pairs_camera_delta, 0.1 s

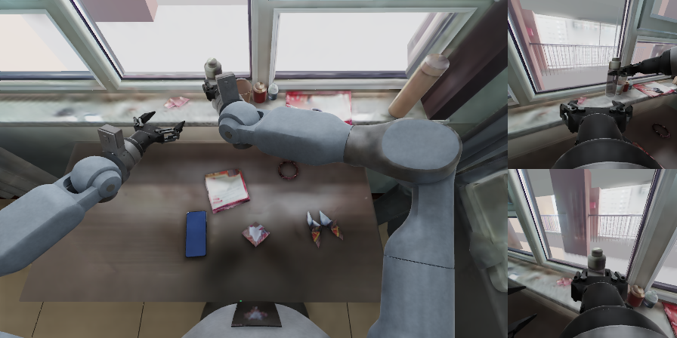R -124 -289 783, -31 -62 72, 94 -31 14, 48. L -262 -164 771, 32 -62 71, 94 31 -15, 103. Camera 906, -1 -43 -91

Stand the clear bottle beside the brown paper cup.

R: position x=+1 y=-13 z=+9 rotation rx=+0.2 ry=+0.3 rz=+0.1 grip=-44 | L: position x=-5 y=+0 z=-3 rotation rx=+0.1 ry=+0.1 rz=+0.1 grip=+1
